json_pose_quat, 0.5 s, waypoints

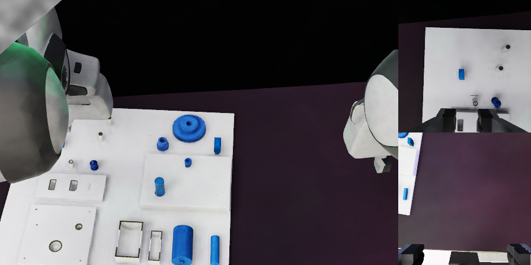R 325 -255 303, -4 0 -100, -1 -100 0, 78. L 605 225 103, 0 0 -100, -16 -99 0, 21. Camera -113 78 968, 61 -8 -79, -13 -99 0
{"right": {"position": [0.325, -0.255, 0.303], "rotation": [0.001, 1.000, -0.006, -0.018], "gripper": 0.078}, "left": {"position": [0.605, 0.225, 0.103], "rotation": [0.001, 0.997, -0.081, 0.001], "gripper": 0.021}}

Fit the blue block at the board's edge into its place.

{"left": {"position": [0.640, 0.221, 0.051], "rotation": [0.003, 0.996, -0.086, 0.001]}}
